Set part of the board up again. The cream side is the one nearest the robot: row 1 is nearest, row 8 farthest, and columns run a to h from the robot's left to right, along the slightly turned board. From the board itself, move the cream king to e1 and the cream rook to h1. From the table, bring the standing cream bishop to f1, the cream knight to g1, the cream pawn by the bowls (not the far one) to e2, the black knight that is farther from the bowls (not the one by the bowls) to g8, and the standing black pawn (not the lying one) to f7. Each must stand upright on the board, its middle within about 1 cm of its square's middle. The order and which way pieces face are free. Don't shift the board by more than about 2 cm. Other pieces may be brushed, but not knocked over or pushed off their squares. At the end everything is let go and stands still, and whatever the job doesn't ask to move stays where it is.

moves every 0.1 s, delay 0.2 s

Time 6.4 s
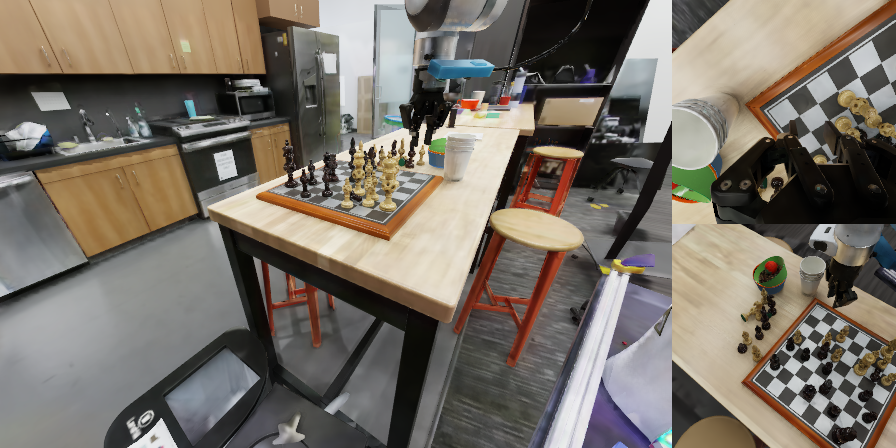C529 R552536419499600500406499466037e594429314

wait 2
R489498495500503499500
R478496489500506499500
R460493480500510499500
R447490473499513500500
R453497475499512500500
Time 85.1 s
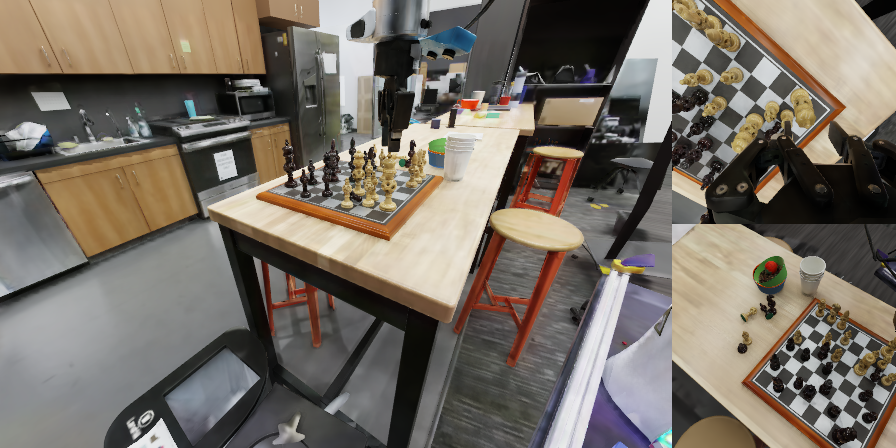C529 R524530376500600499509499400048e600426292

R503523498
R503514498
R503507498
R503504498
R503502498
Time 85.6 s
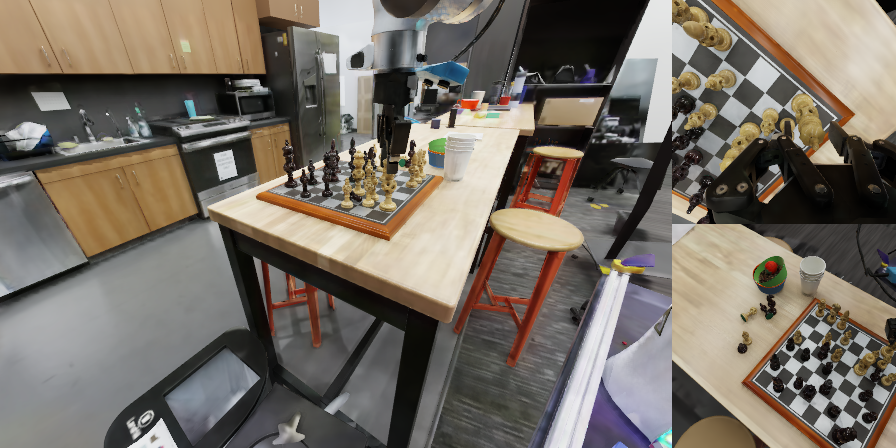C529 R524539376500600498508498400048e597426296

R503502498
R503502497
R503501497501500500460
R503499498501500500460
R502497498501500500460
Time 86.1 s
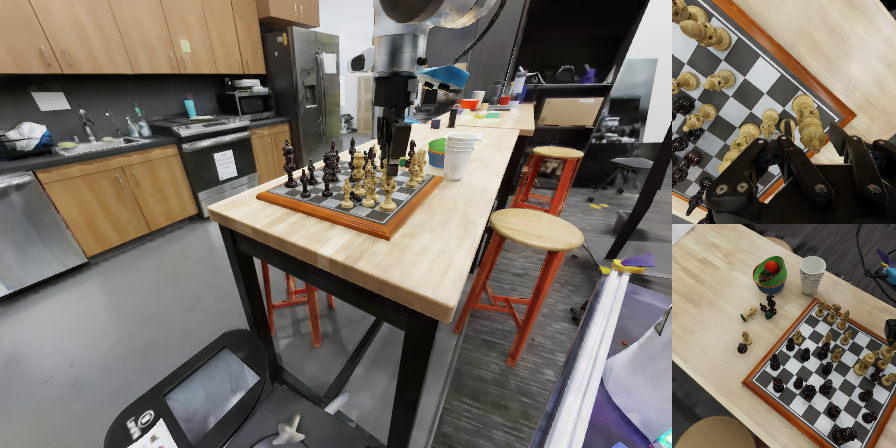C529 R524540376500600499508499400046e597426296

R501497499501500500465
R501497499501500499473
R500499500501500499473
R500500500500500499473
hold
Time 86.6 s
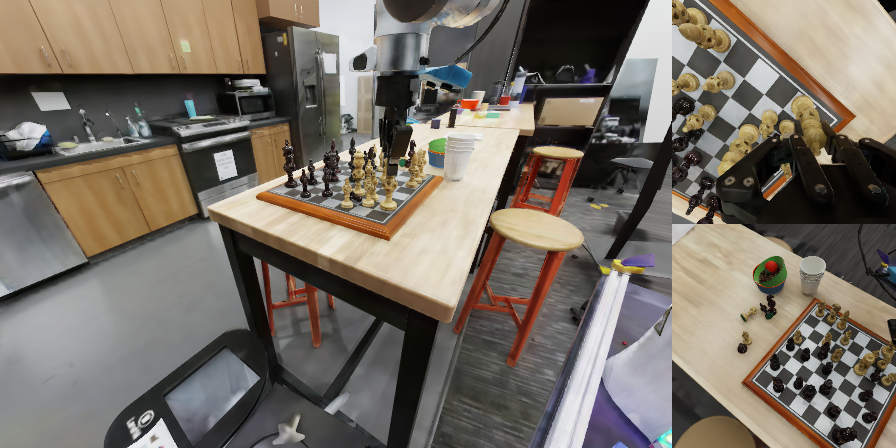C529 R524540376499600500508500400027e598426295

hold
hold
hold
R504494500
R507487501
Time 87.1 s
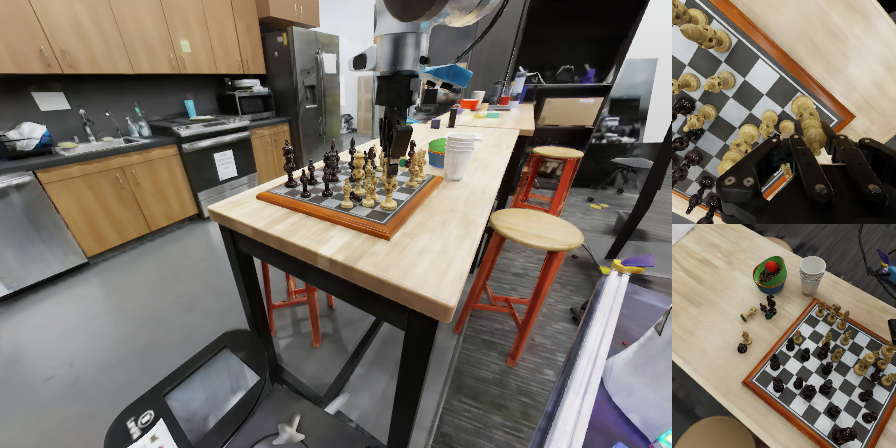C529 R525540376500600500509500400027e598426294

R517481512500497500490
R526476524499494500490
R534479540499490499490
R538484552498488499490
R534494553498488499490
